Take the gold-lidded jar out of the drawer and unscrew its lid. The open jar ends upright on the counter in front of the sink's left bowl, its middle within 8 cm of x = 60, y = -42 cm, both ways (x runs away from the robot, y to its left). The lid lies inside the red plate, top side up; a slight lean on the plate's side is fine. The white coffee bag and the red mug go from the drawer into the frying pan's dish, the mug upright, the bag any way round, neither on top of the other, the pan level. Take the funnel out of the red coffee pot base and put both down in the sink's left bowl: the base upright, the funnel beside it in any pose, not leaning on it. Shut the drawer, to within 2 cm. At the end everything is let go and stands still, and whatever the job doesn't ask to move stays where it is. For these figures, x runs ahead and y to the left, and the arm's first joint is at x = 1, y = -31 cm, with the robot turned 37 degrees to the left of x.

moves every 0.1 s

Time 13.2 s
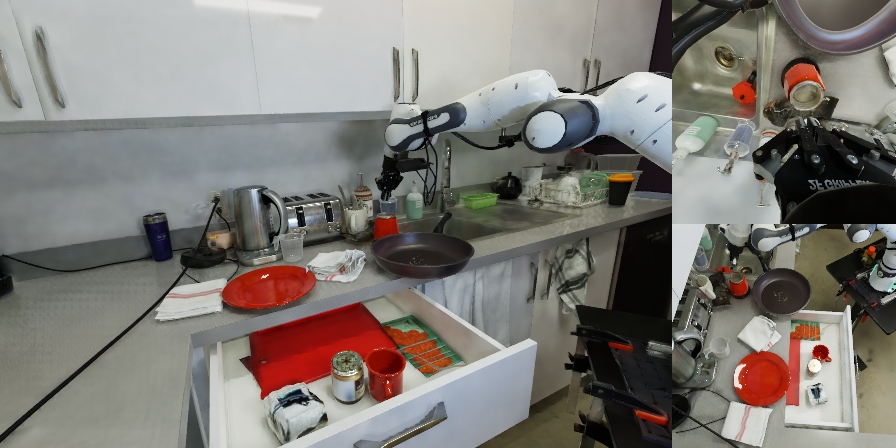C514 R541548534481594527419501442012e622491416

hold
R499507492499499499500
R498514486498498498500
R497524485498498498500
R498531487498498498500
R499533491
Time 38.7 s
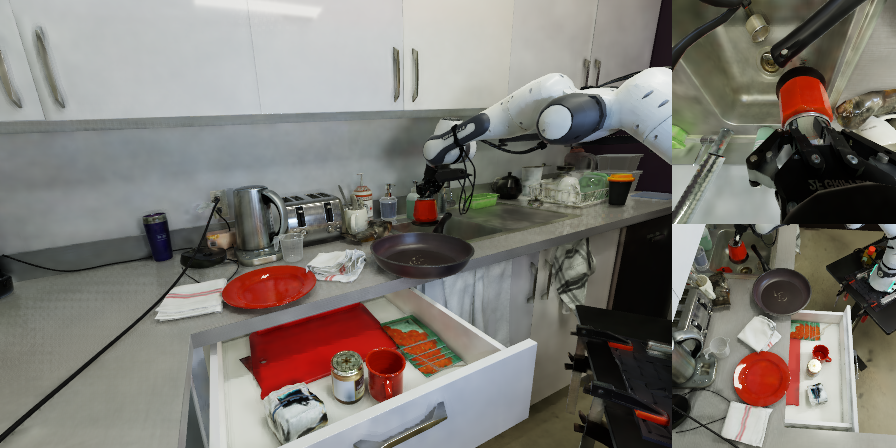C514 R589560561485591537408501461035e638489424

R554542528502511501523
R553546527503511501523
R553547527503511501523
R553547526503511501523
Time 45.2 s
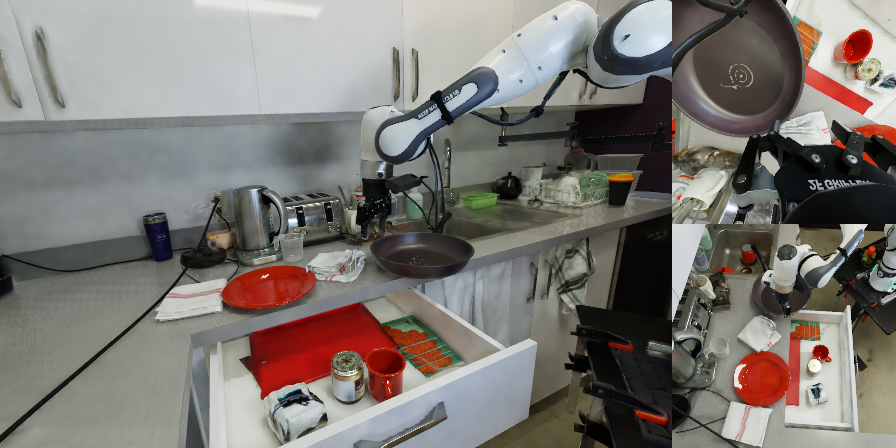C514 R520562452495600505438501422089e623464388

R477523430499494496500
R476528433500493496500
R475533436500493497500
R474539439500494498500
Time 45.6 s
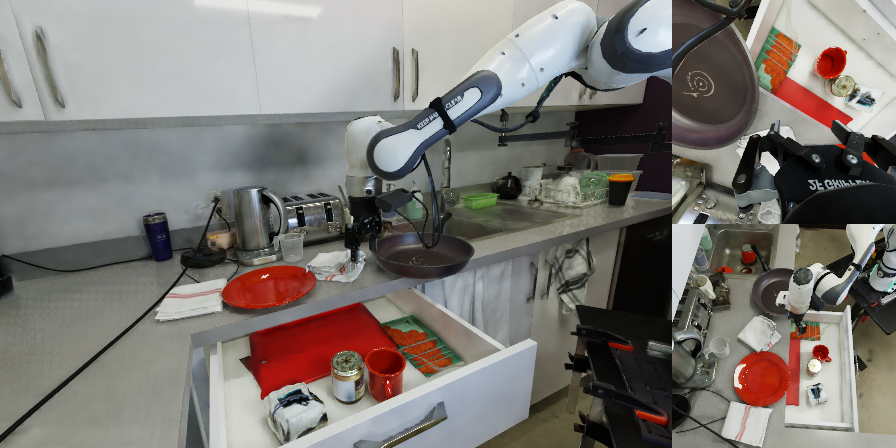C514 R512570429498600503444501417089e619465383

R474543441499494498500
R474546442499494498500
R474547443499494498500
R474547446500494498500
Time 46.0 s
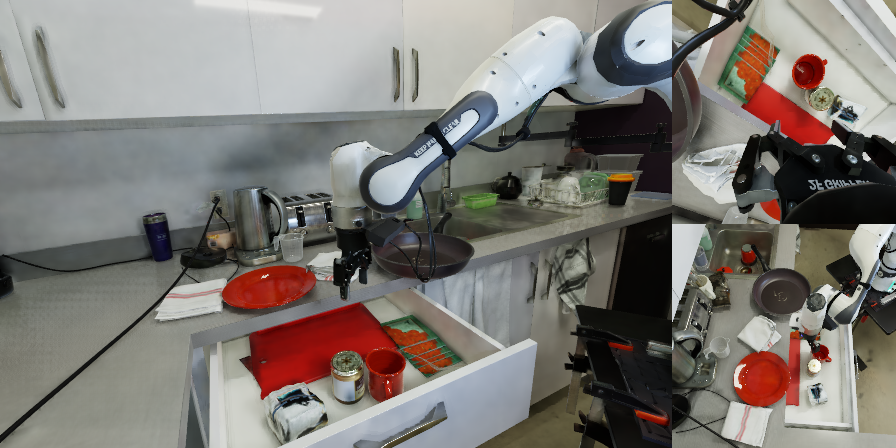C514 R504584408499600500450500413089e612471380

R473546448500494498500
R475539458500495499500
R478533468500496499500
R485520485
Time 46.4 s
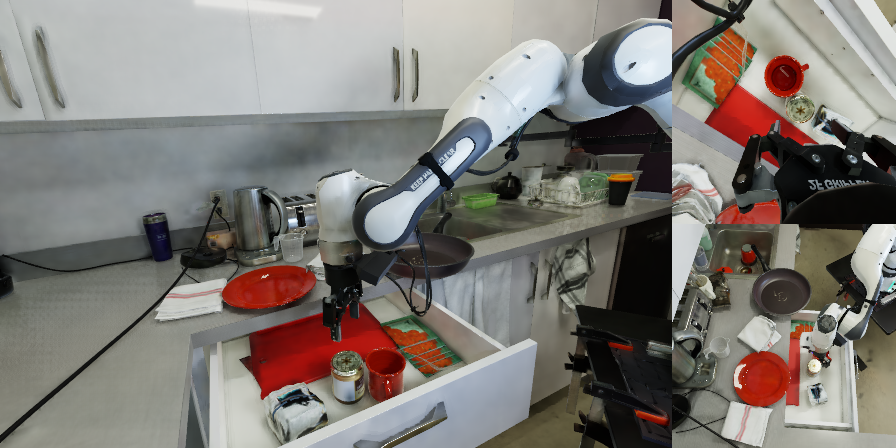C514 R498596393501600499456499410089e605477378

R491509497
R495501505
R497498506
R499498506
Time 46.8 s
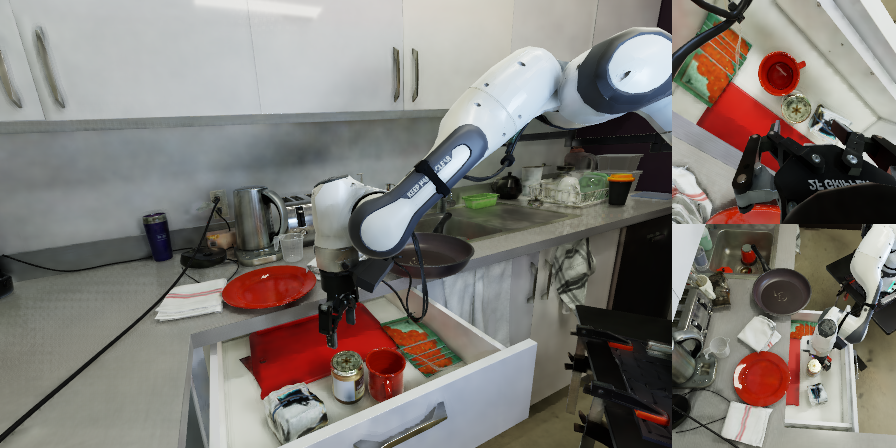C514 R496598392500600498456499410089e603479378

R500499505
R501500505
R501500504
R501500502
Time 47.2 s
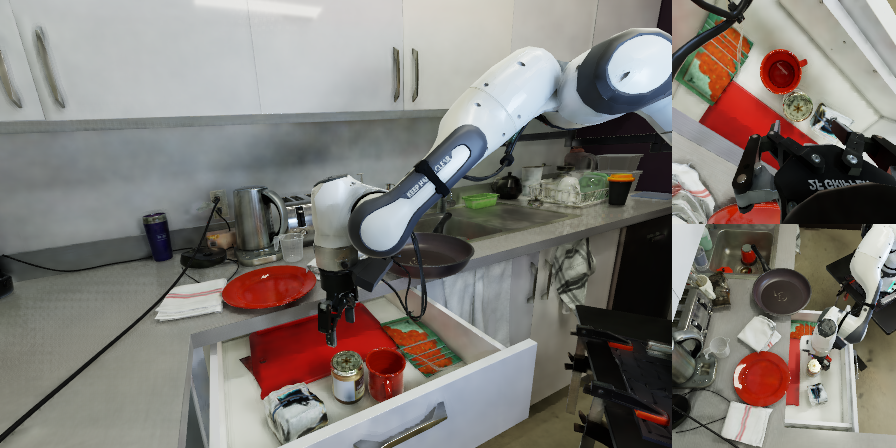C514 R496597393500600499456500410089e603480378

R501500501
hold
R502500499
R502500499
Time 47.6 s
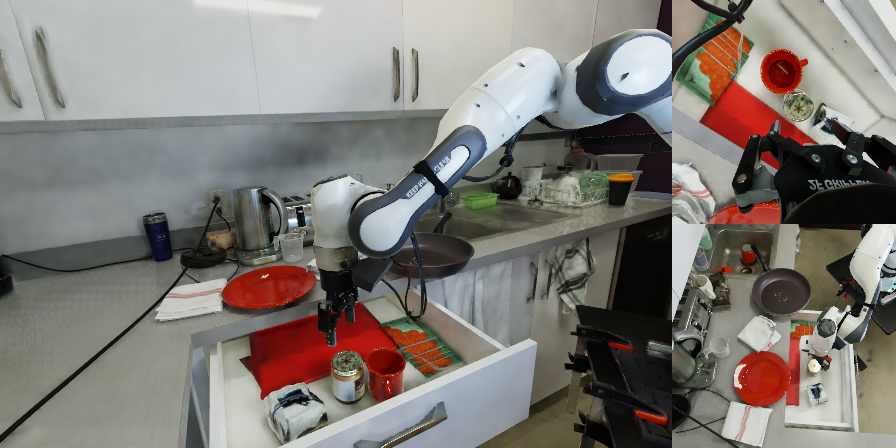C514 R496598393501600500456500410089e603480378

hold
hold
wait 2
R502508499
R504518499
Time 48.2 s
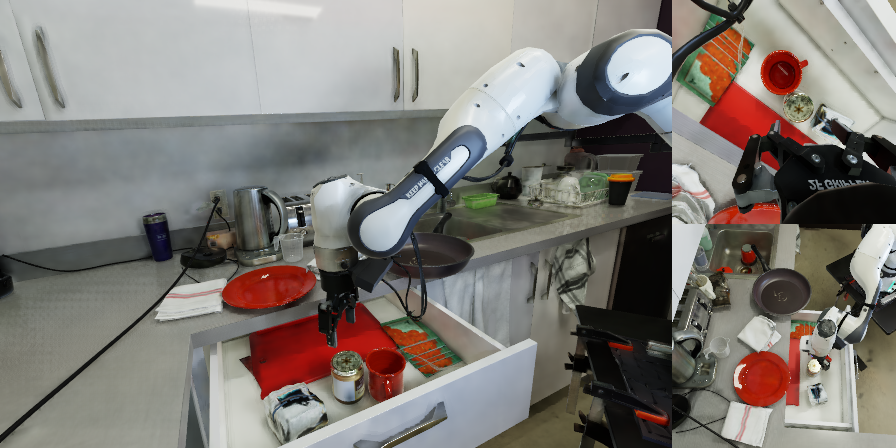C514 R496598393501600500456500410089e602480378

R504527499
R502533500
R499535500
R498534500
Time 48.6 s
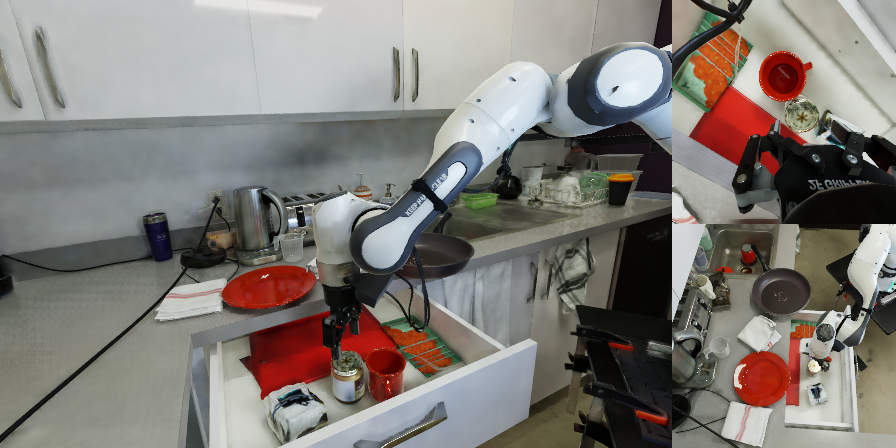C514 R498607393504600499456501410089e600484378

R497532500501501503500
R497530500501501503500
R496521500501500503500
R495512500500500503500
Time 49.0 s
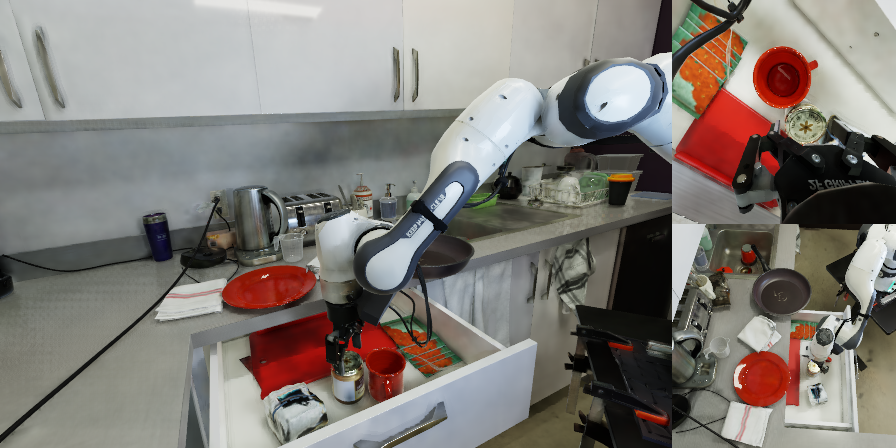C514 R499615392504600500456502410089e598487378

R494504501500500503500
R494500502500500503500
R494499501500500503500
R495500501500500503500
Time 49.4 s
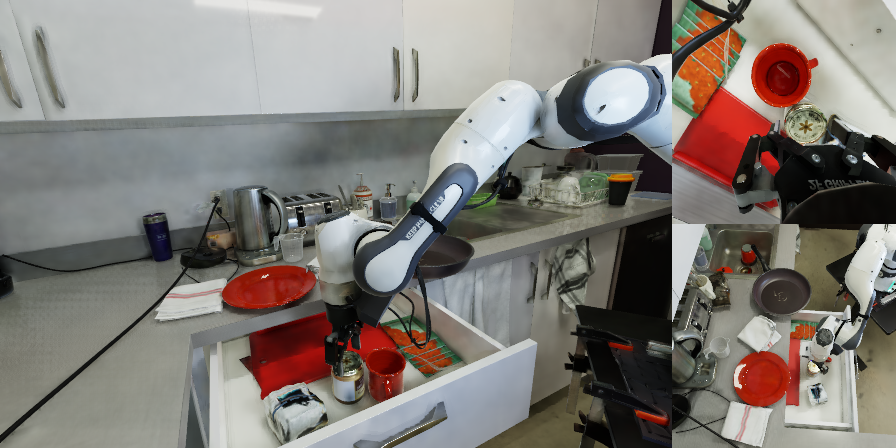C514 R498616393503600500456501410089e598488378

R497501501
R499502500
R501502500500500501460
R502502499500500501460
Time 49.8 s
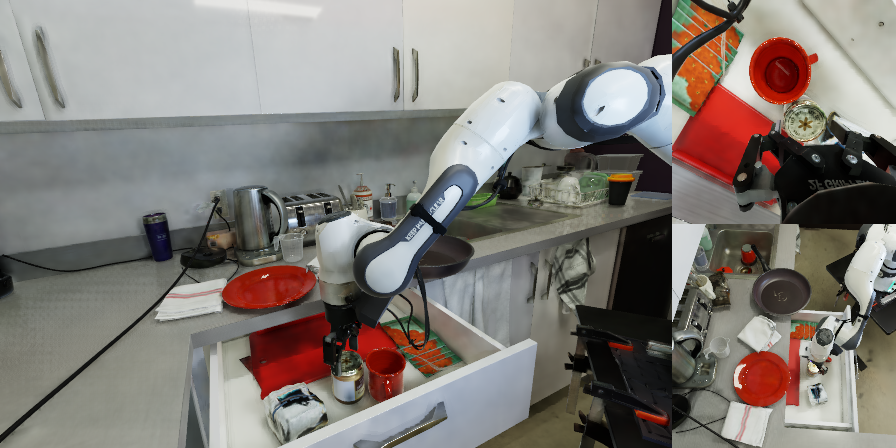C514 R497616393501600500455501410081e598488379

R502501499500500500460
R503500499500500500460
R503500499500500500460
R503500499500500500460
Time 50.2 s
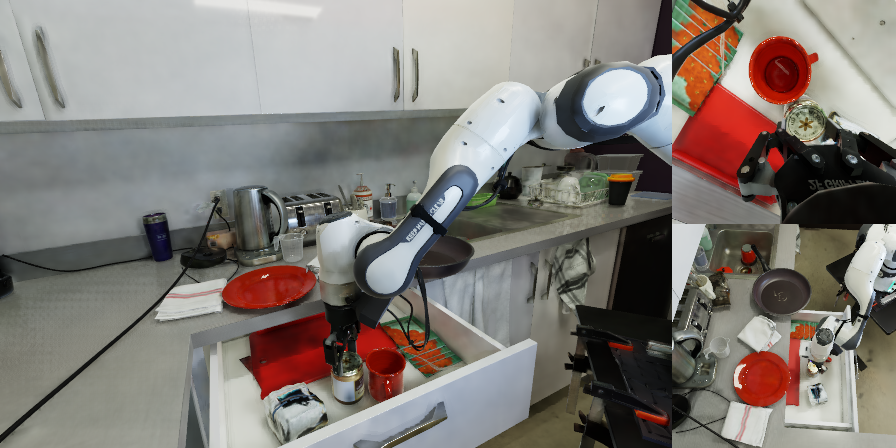C514 R497616393500600500455500410070e598488379

R503500499500500500460
R503500499
R503500499
R503500499
